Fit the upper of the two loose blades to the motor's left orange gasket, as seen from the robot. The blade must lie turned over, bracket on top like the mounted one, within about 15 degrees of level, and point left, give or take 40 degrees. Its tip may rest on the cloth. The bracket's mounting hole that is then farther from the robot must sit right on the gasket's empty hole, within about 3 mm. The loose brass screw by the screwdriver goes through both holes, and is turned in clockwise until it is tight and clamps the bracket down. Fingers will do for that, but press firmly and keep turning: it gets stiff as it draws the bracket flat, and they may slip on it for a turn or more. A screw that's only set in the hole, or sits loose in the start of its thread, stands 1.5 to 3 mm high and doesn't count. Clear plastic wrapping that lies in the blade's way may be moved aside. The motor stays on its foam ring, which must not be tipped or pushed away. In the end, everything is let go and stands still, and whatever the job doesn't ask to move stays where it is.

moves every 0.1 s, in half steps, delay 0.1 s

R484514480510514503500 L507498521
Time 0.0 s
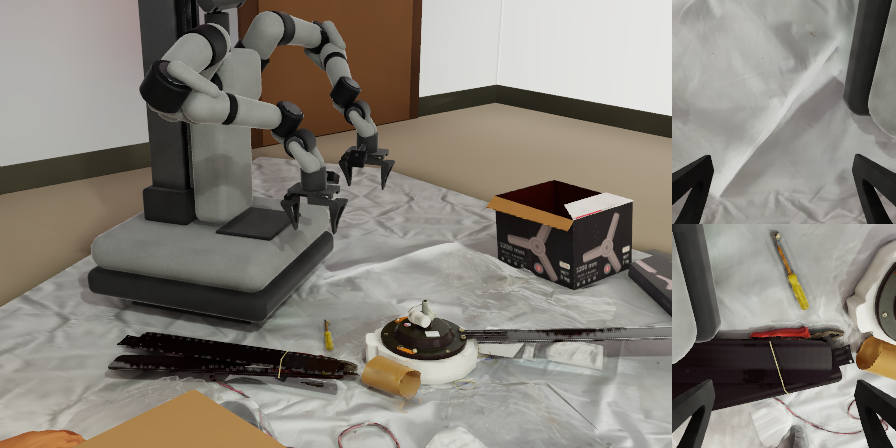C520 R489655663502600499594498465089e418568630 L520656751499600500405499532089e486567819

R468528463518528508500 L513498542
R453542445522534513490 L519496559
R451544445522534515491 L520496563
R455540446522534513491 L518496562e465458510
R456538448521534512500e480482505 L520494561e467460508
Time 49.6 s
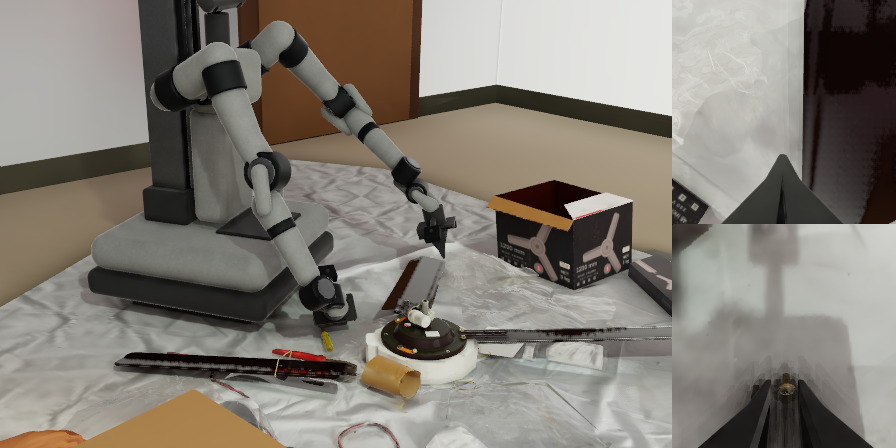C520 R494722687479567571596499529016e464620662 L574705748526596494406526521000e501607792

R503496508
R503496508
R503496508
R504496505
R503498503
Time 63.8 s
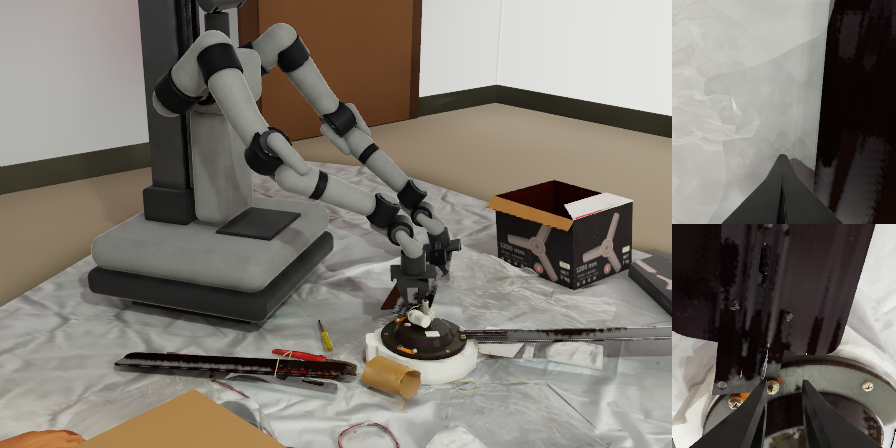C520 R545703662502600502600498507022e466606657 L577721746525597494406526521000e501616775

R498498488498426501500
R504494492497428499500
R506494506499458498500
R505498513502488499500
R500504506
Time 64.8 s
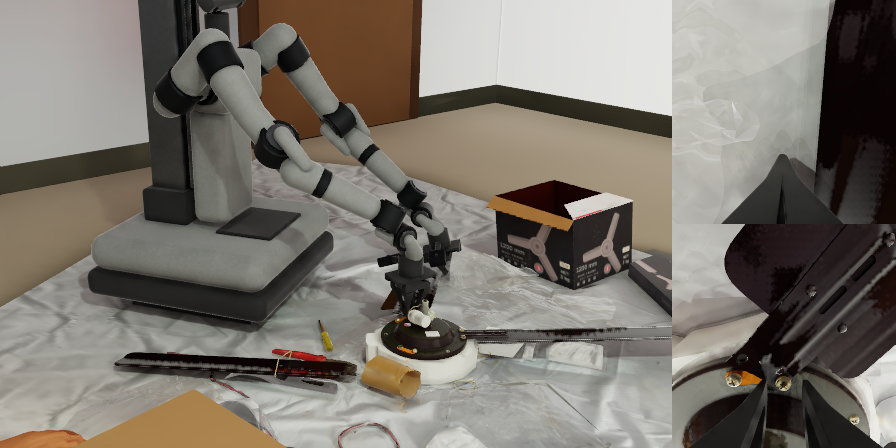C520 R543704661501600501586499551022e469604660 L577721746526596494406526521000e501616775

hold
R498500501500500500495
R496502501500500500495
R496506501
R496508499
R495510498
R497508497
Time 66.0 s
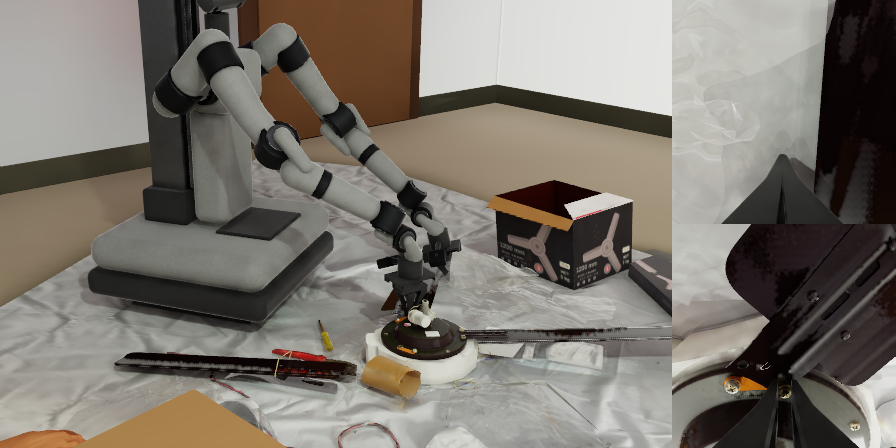C520 R543705661501600501586499551008e469605660 L577721746526596494406526521000e501616775

R498504501
R498504501
R497504499
R496504501
R496504501
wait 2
R498504501
R496504501
R494504500
R494504500
R494504500
R494504500
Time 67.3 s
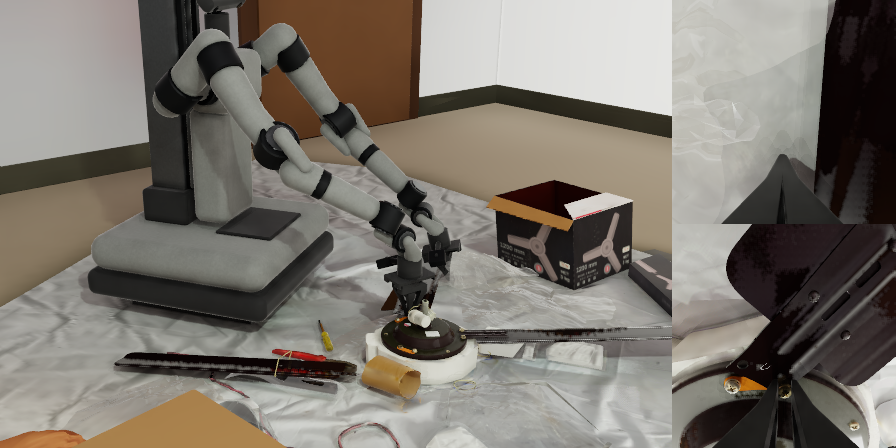C520 R543705661502600500586498552008e469605660 L577721746526596494406526521000e501616775

R494504500
R494504500
R494504500
R494504500
R496502499
R496502501
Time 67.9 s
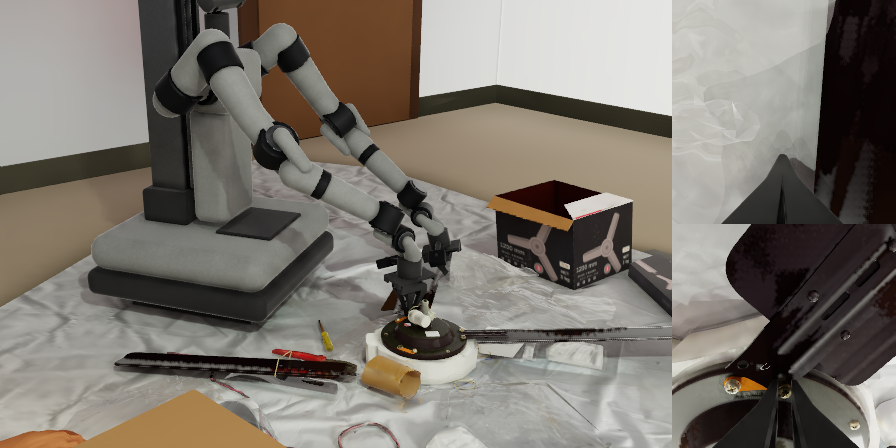C520 R543705661502600501586498551008e468605659 L577721746526596494406526521000e501616775

hold
R498502501501526502493
R498502501501552502493
R496504501500560500493
R496502501500560500493
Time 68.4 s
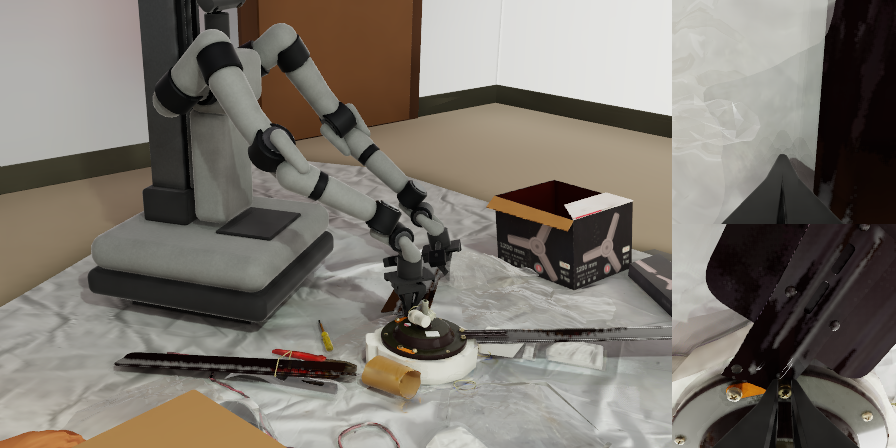C520 R543705661502600500596498529008e466606658 L577721746526596494406526521000e501616775

R496502501501562502493
R498502501501562502493
R497502499501560502493
R498502501503562501493
R496502501503564501493
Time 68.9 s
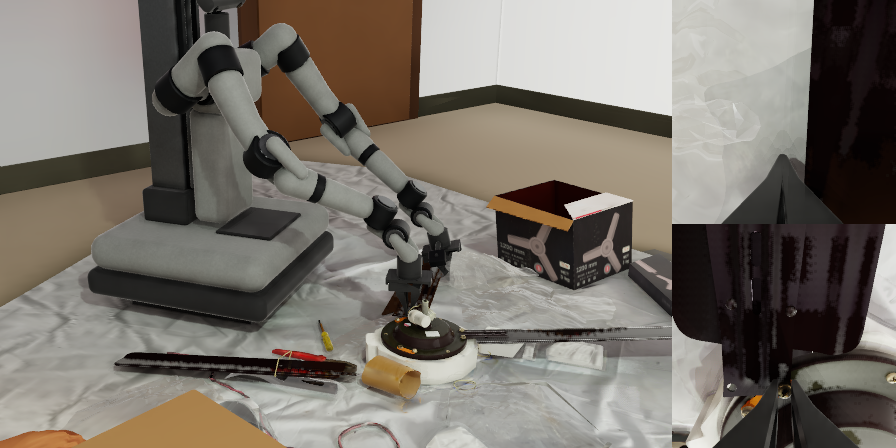C520 R543705661503600499597497475008e464609658 L577721746526596494406527521000e501616775

R496502501501562502493
R496502501501562502493
R496504501503564501493
R496504501503564501493
R496504501503564501493
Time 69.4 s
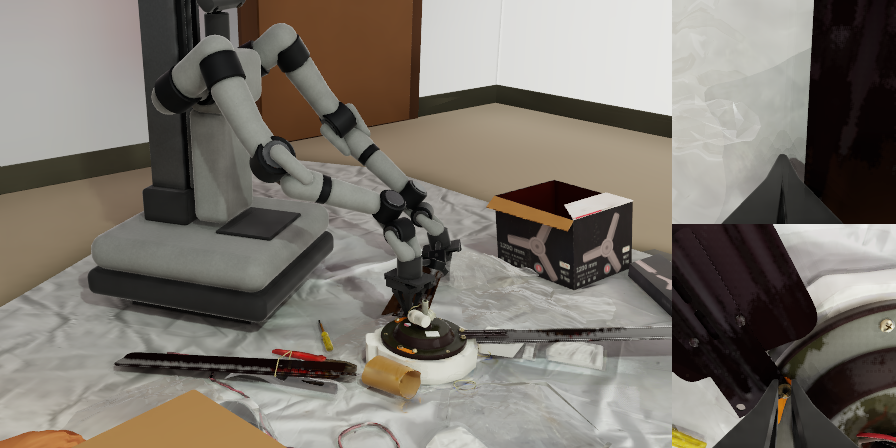C520 R543705661503600499565497424008e467613664 L577721746526596494406527521000e501616775

R494504502501538504493
R494504502501512504493
R496502499
R493502498
R493504498
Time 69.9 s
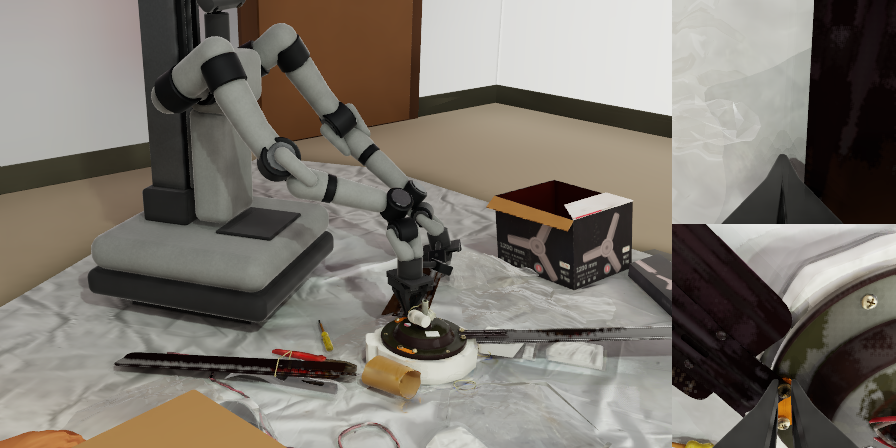C520 R543705661503600499552498414008e469614668 L577721746526596494406527521000e501616775

R496502499
R496502499
R493504498
R496502499
R497502499
R497502499501500502514
R497502499500500500507
R497502499500500500505
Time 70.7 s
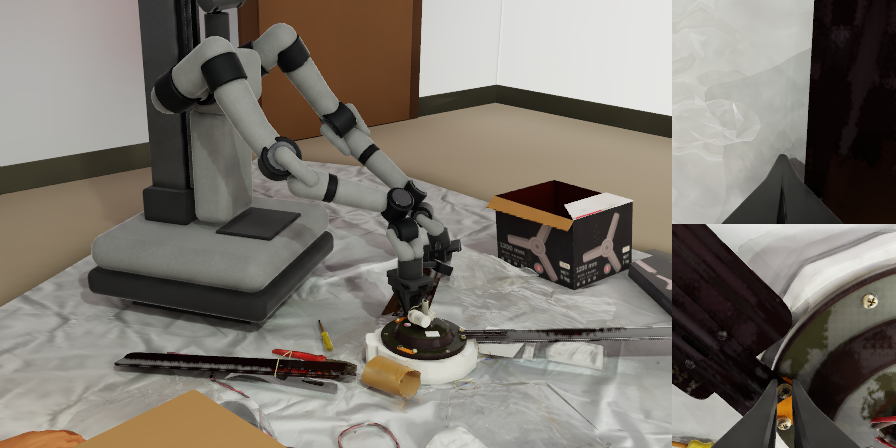C520 R543706662501600500551500414016e470614668 L577721746526596494406527521000e501616775

R501502496
R501502496
R501502496
R501496496
R503490497
R507482495498500501506
R513472493497500499506
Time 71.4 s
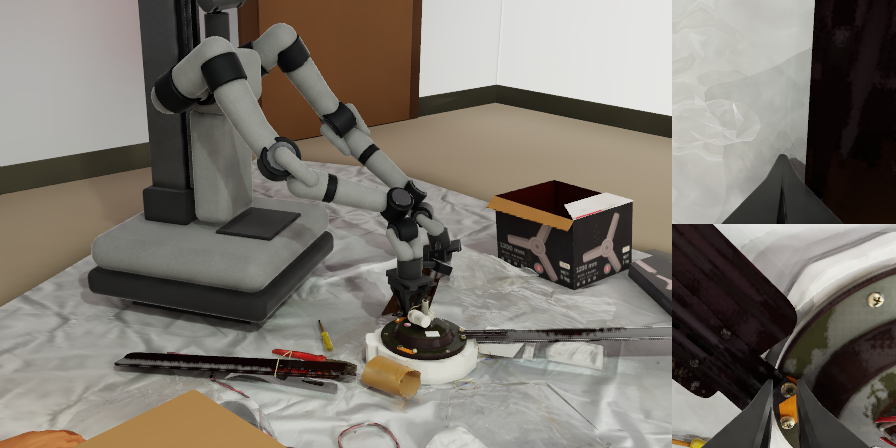C520 R542705661501600500551499414016e469614667 L577721746526596494406527521000e501616775

R515474495499458498507
R518478496501414496500
R514482486499400496500
R510484480496402495500
R513480483496400495500
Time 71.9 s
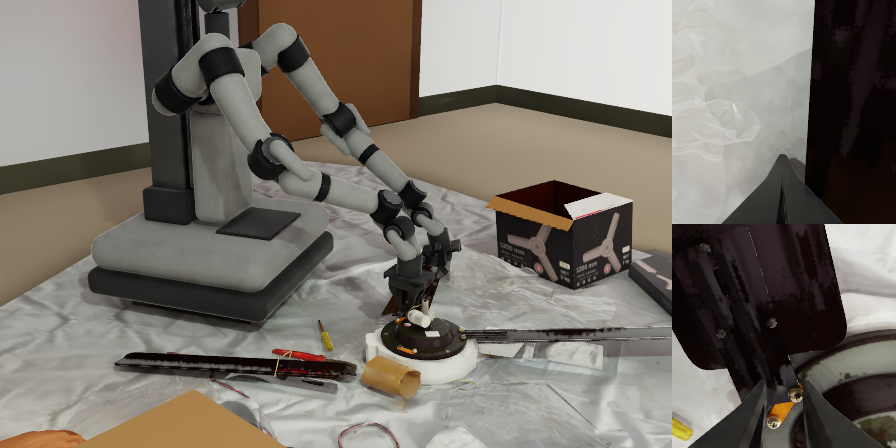C520 R542705663500600502589501454023e466610660 L577721746526596494406527521000e501616775

R515480488496398495500
R513482489497400497500
R510484488497400497500
R513488493499442496500
R515488507499484496500
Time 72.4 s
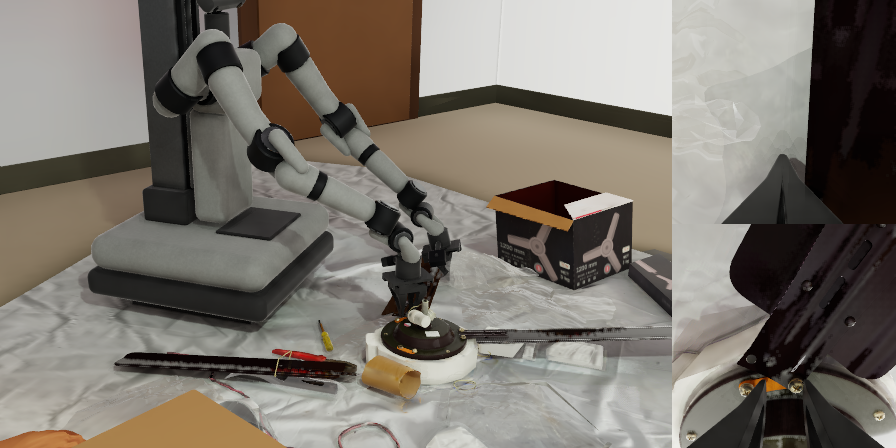C520 R541705659499600501593500537023e466605657 L577721746526596494406527521000e501616775

R513494512
R510494509
R509492507
R513490508
R515488505
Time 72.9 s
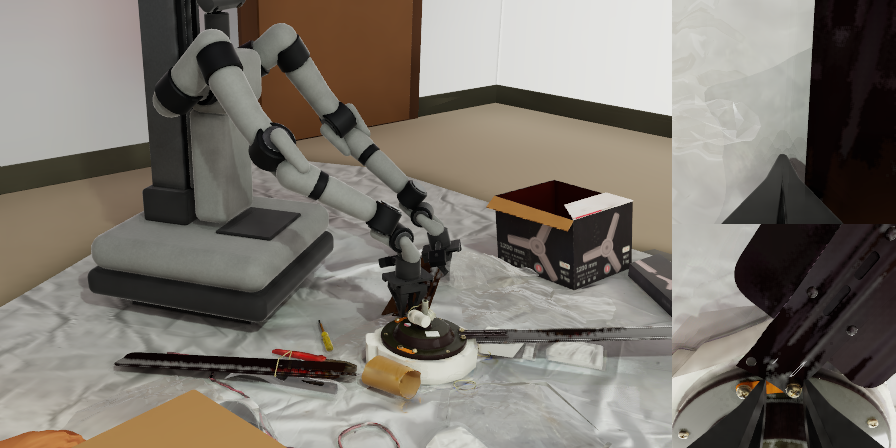C520 R541705660500600501591500541023e467605658 L577721746526596494406527521000e501616775

R514488504
R513488502
R511490502
R509492501
R506494500
R504496501
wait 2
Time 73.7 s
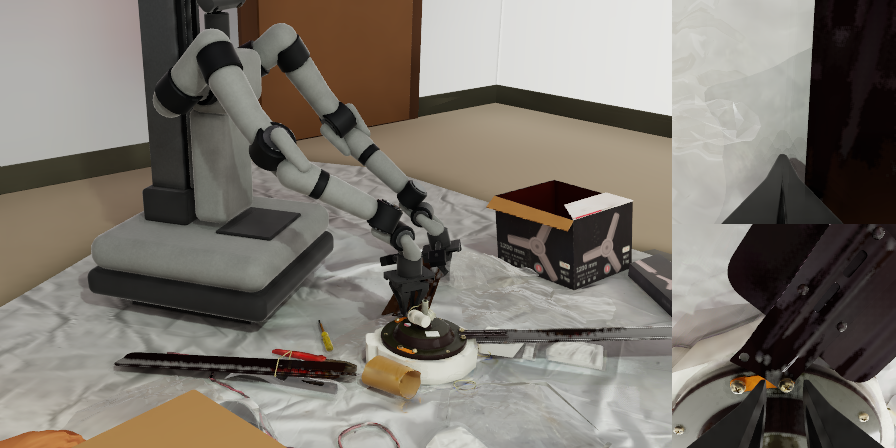C520 R542704661501600501591499541023e467605658 L577721746526596494406527521000e501616775

R500502500500500500493
R500504500500500500493
R501506502
R498510501
R496514501
R494514502
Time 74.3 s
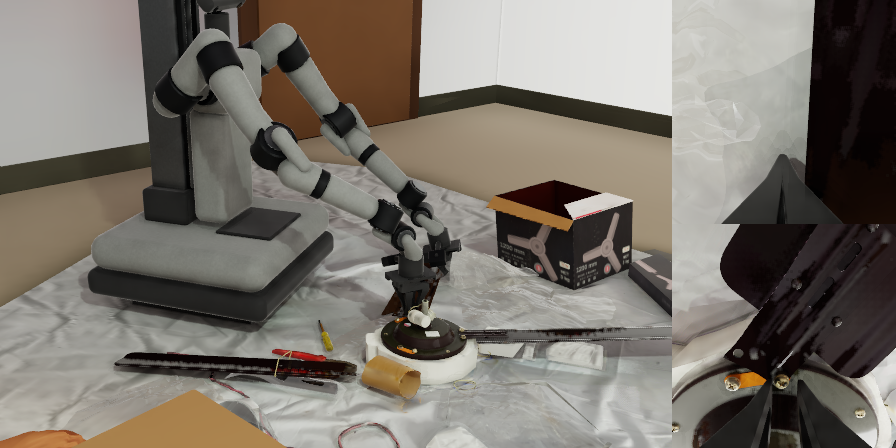C520 R543704660502600500591498541016e468605659 L577721746526596494406527521000e501616775

R493512505
R497508503
R495508504501498502484
R495508504501498502484
R498508505502498499493
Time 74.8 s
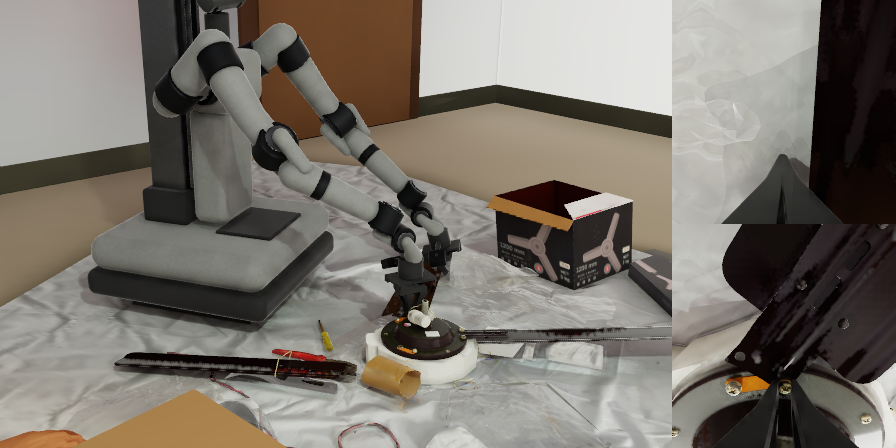C520 R543705660501600500591499541008e468605660 L577721746526596494406527521000e501616775

R498508505502500499493
R496508506502500499493
R496508508
R498506505
R496508506
R496508506
R496508506
R498506505
R498506505
R496508506
R496508506502520499493
R496508506502538499493
R495508504502546499493
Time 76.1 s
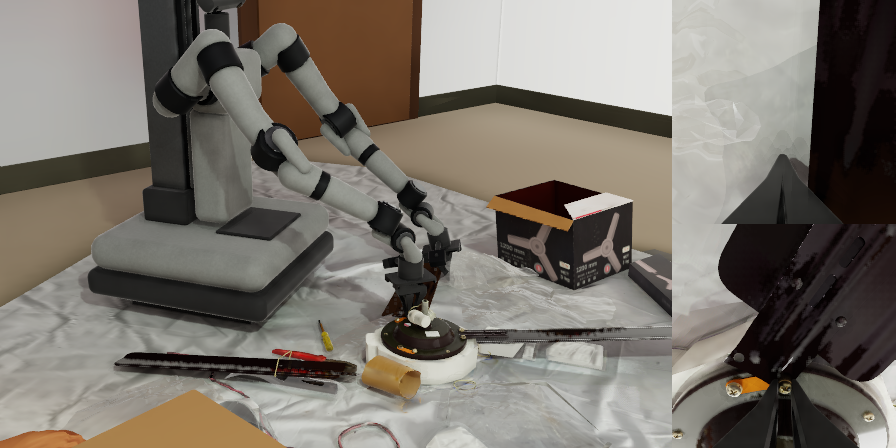C520 R543706660501600499596499529008e467606659 L577721746526596494406527521000e501616775

R495508504502546499493
R495508504502548499493
R496510506502548499493
R500500500500500500493
R500500500500500500493
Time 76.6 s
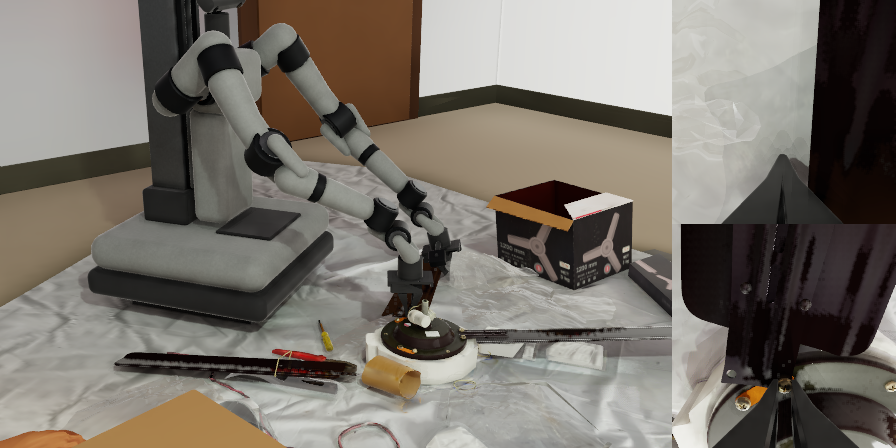C520 R543706660501600499600499499008e465608657 L577721746526596494406527521000e501616775

R499498503500508500493
R498500501500508500493
hold
R499500504
R499500504
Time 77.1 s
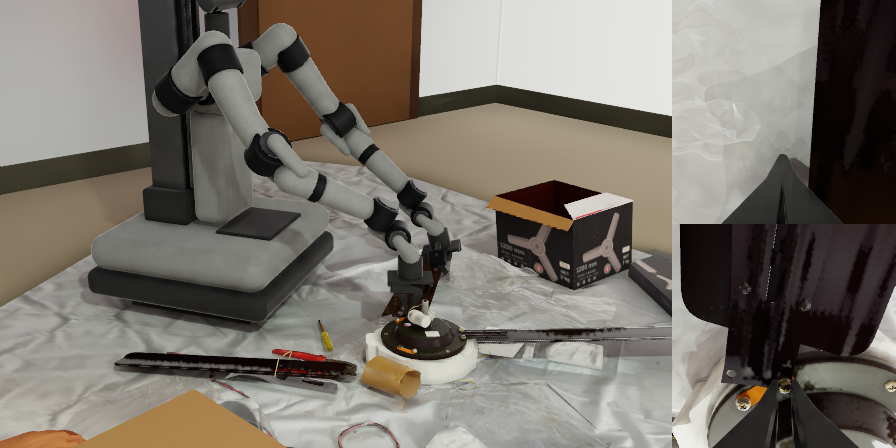C520 R543706660501600499600499495008e465608657 L577721746526596494406527521000e501616775

R499500504503518501493
R498502505504536501493
R498502501503544501493
R498502501503542501493
R499502503500542500493
R498504501500544500493
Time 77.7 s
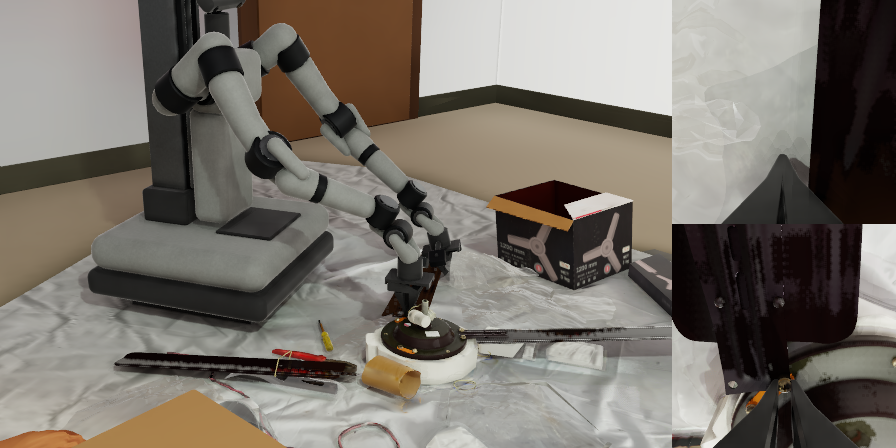C520 R542705660501600500592499461008e465610659 L577721746526596494406527521000e501616775

R499504503500544500493
R499504503502544499493
R499504503502526499493
R501504502500508500493
hold
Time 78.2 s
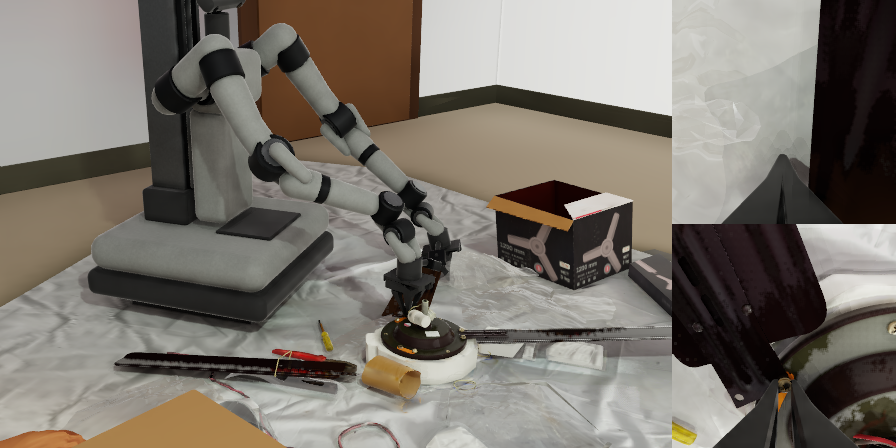C520 R542705660501600500578499438008e466612661 L577721746526596494406527521000e501616775

hold
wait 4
R499502503
R498500501
R498500501500500500514
R498500501500500500507
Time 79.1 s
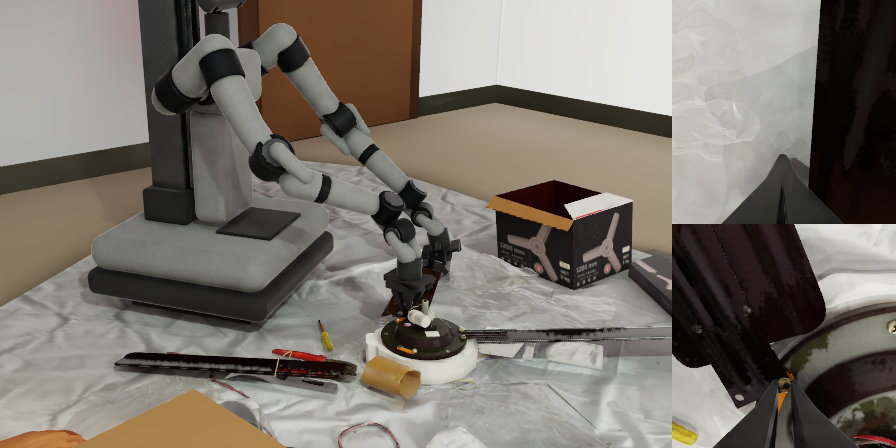C520 R542705660501600500578499437009e466612662 L577721746526596494406527521000e501616775

R498500501500500500505
R497502499
R496502499
R496502499
R497502499
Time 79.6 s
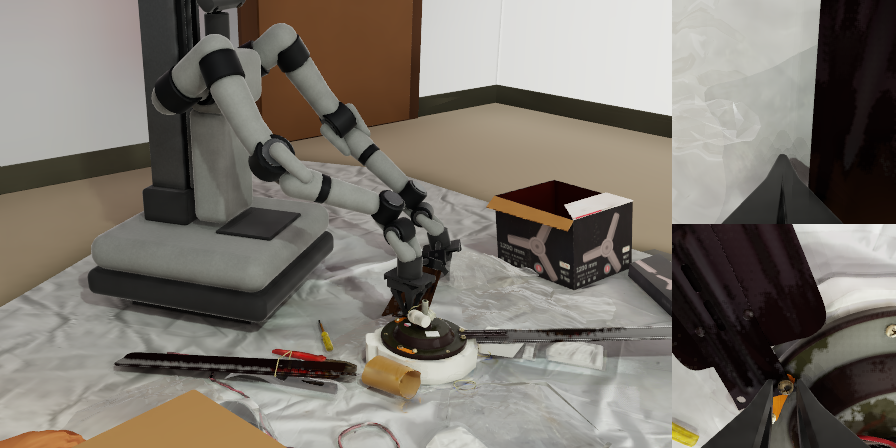C520 R542705661501600500578499438015e466612662 L577721746526596494406527521000e501616775

R499496498 L504488499
R501490497 L509476497
R502480499500500500505 L511458500
R504470501500500500505 L515440507
R501468497 L510428517502498499514
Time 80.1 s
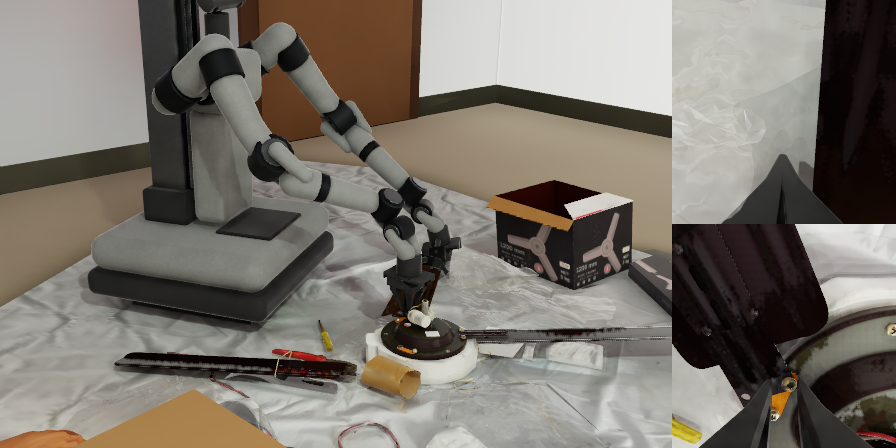C520 R542703662501600500578499437018e465611660 L577715743525596492406526521000e501613780

R499472496 L505424526504498499506
R492478496 L503430527
R476454498501500502515 L491426541502498499518
R463426498500500500515 L478418552502498499522
R458410489497500499521 L473412567504498499534
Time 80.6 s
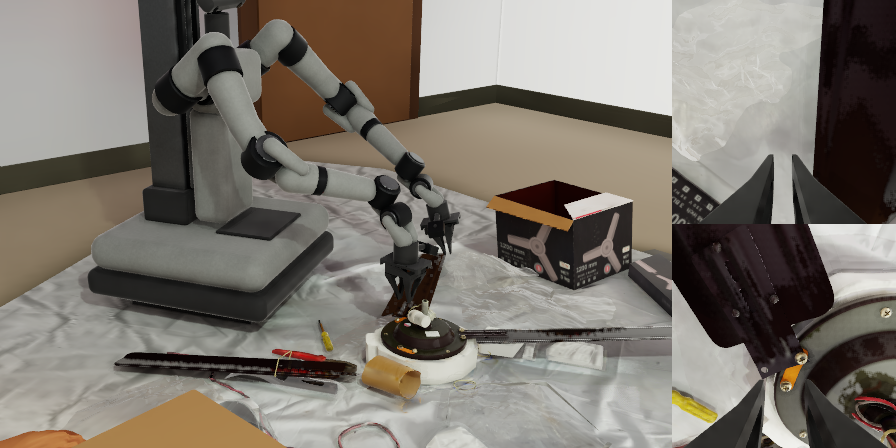C520 R539695663501600501578500438029e462608655 L575699746525596492406526522017e502604793

R452410483498502501513 L475412573504498499523
R467448486499500503507 L488446549504498499513
R490482489 L501480527
R495500493 L500498506
R496502499
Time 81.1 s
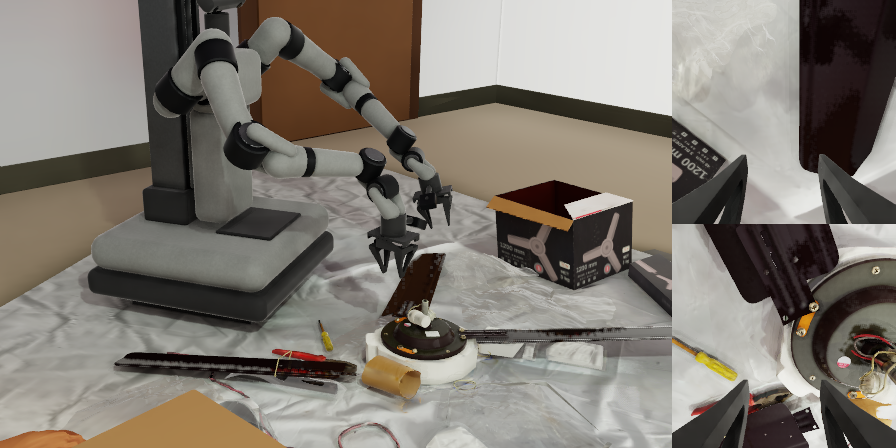C520 R533681662502600500578499438045e456600645 L571685755526596494406527522045e499591805

hold
hold
hold
hold
hold
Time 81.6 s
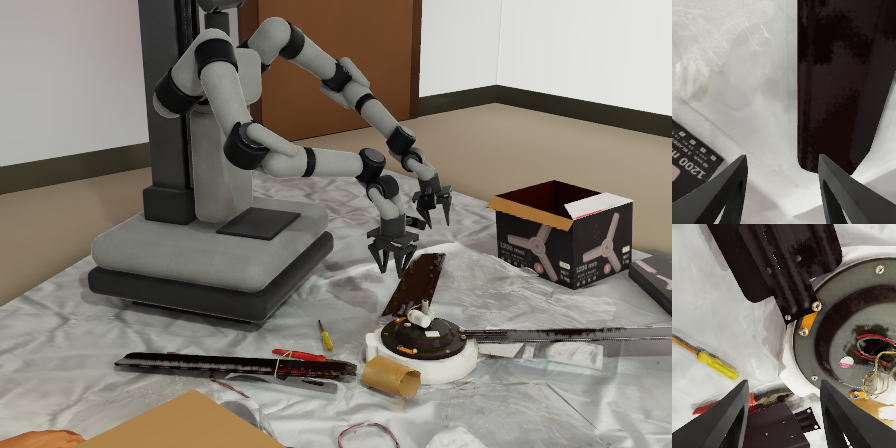C520 R532681662501600500578499438045e456600645 L571686756526596494406527521045e499591805

hold
hold
hold
hold
hold
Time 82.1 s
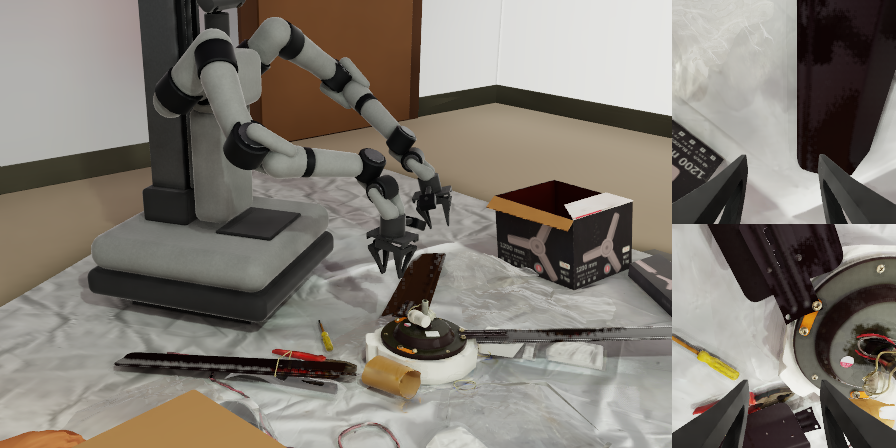C520 R532681662501600500578499438045e456600645 L571686756526596494406527521045e499591805

hold
hold
hold
hold
hold
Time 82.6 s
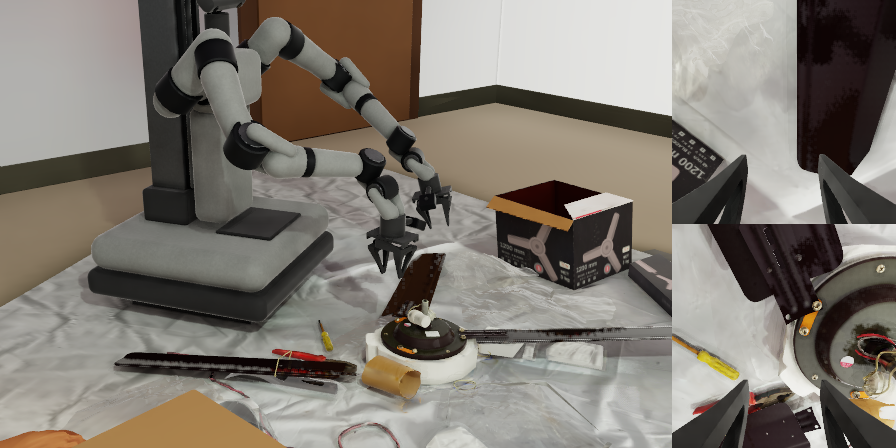C520 R532681662501600500578499438045e456600645 L571686756526596494406526521045e499591805

done
